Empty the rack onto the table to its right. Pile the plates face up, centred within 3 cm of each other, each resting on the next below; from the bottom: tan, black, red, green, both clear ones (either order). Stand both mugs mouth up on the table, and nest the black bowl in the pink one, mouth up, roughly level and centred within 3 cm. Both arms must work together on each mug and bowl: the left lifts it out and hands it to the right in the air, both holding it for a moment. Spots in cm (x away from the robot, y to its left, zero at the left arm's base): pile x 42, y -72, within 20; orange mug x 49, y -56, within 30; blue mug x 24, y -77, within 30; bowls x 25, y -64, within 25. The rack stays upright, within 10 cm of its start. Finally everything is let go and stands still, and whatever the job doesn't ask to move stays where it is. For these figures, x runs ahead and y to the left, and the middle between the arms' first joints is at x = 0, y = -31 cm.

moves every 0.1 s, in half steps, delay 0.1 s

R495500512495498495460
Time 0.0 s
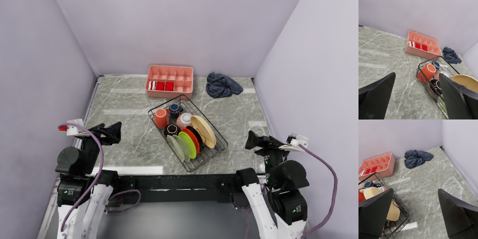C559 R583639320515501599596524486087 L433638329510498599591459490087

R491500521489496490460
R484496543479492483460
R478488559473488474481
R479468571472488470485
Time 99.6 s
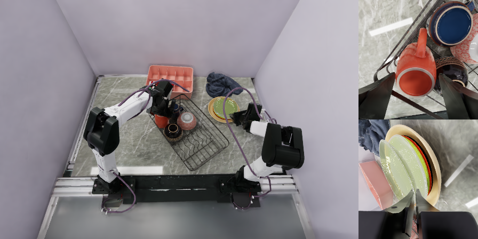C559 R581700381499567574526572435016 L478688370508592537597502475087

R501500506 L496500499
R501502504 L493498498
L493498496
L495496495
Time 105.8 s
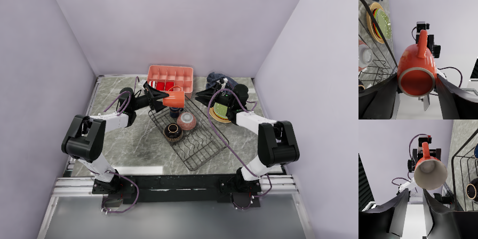C559 R520646373408500540499600498029 L489656373590502543500400503071

R436494501499498496500
R446502507
R457512511495502497500
R467518515493504498500
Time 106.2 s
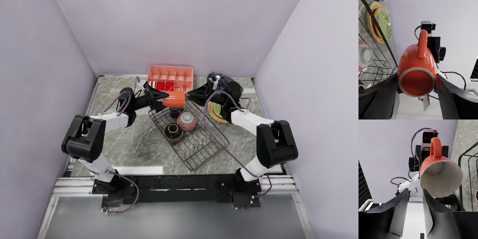C559 R511642371407499537499600501029 L489656373590502543501400504071

R470524514493504496500
R473528515491504496500
R472530513491502496500
R477534514489502497500
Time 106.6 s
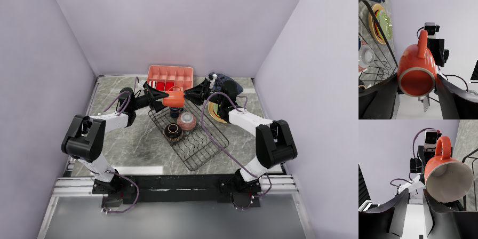C559 R507641371407499538499600502029 L488656373590503544501400504071

R479534516489504497500
R479534514489504497500 L501496498
R479534514489502497500 L501496498
R485536514489502497500 L501496498
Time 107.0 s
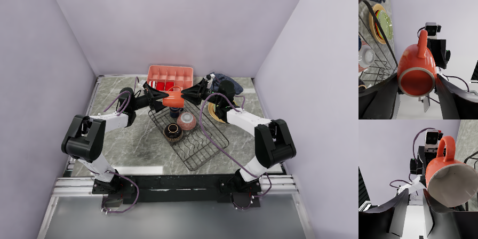C559 R504641371408499538499600502029 L488657373590503544501400504071

R489536515491502496500 L501496498
R493538514489502497470 L501496498
R495538514489502497470 L501496498
R495536512489502497481 L501496498
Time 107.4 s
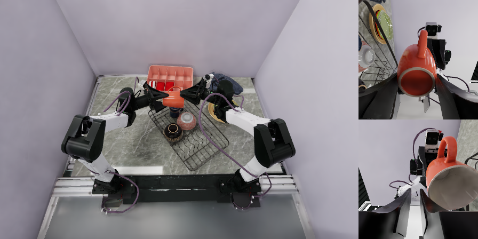C559 R504641372408499538500600501000 L488657373590503544501400504071

R495532512491502498500 L500496498
R496528507493502498500 L500496498
R497518505
R500510500 L501496498
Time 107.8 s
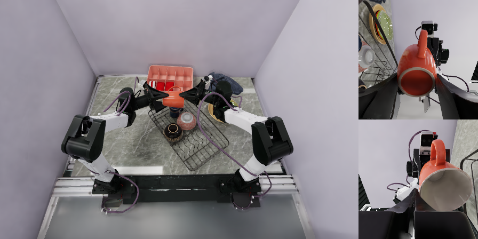C559 R503644373408501539501600499000 L488657374589503545502400504071

R500510500 L501496498
R500510500 L501496498
R500510500 L501496498
R500510500 L501496498
R500508500
R500510500
R500510500
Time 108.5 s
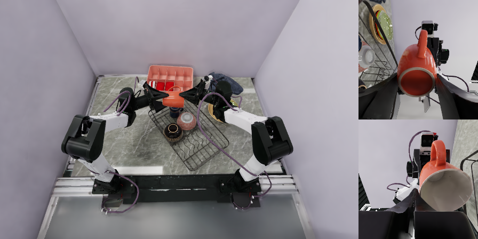C559 R503644373408501539500600499000 L488657374589503545501400504071

R500510498
R500510498
R500508498
R500508498
R500508498
R500508498
R500508498
R500508498
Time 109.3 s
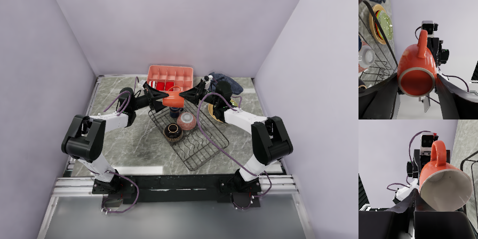C559 R503644373408500539500600500000 L488657374589503545501400504071

R500508500
R516508500
R533508500
R548506501
R555506499
R556502501 L497494503
R547498497 L495494503
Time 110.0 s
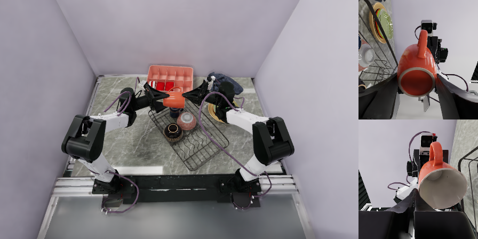C559 R508645374408501540500600498000 L489657373590504544502400505071

R533496494 L495496503
R529496493 L495496503
R527486493 L497502503
R528466495513496503500 L497520505495498503490
